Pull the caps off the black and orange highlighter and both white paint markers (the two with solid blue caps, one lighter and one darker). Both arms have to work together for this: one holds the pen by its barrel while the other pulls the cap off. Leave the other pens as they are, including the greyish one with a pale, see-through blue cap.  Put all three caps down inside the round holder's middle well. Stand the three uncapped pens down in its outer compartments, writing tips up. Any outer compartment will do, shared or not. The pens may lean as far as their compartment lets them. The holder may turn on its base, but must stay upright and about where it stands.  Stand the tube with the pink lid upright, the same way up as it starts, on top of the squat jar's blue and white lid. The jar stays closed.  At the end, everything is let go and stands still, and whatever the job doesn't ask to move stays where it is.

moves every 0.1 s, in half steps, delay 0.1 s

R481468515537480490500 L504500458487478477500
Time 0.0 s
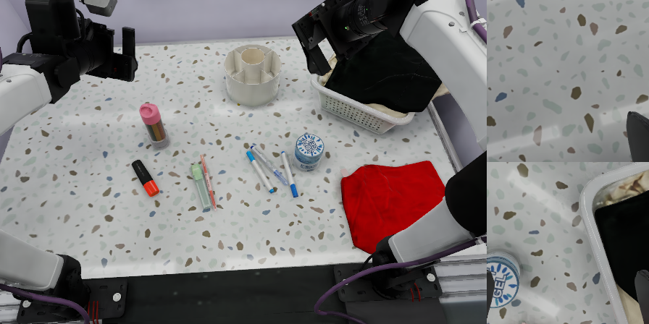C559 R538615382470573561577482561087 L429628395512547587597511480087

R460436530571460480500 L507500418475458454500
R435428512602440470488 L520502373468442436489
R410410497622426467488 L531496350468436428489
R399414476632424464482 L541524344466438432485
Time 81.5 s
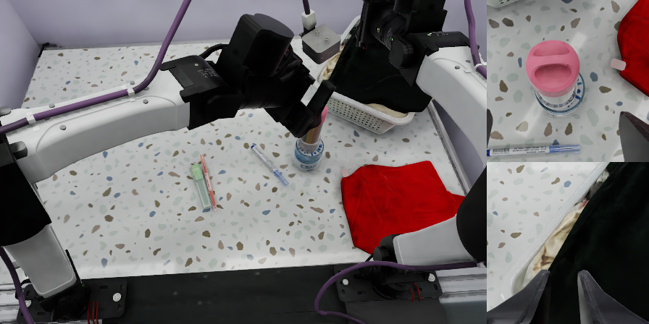C559 R559614400493536593600500508018 L527620354572551548556500417078

L500504500
hold
L500504500
L500504500
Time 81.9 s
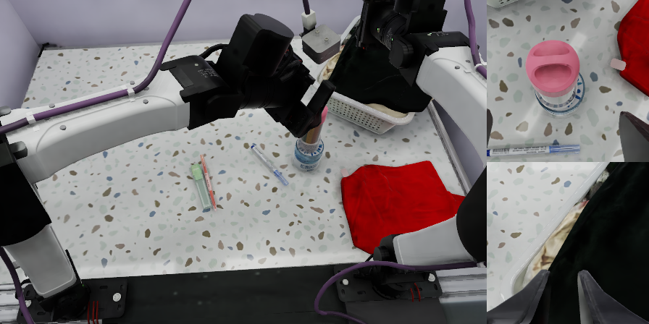C559 R559614400493536593600500508018 L527620354572551548556500417078

L500504500
hold
hold
hold
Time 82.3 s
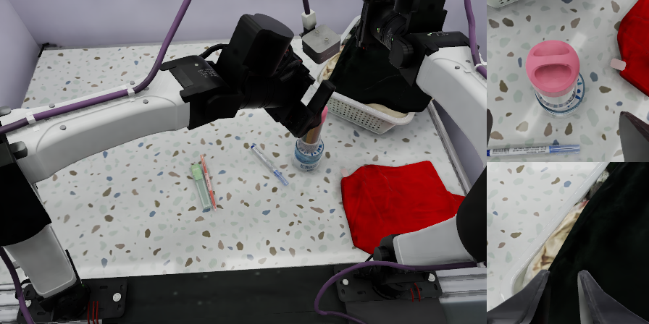C559 R559614400493536593600500508018 L527620354572551548556500417078

done
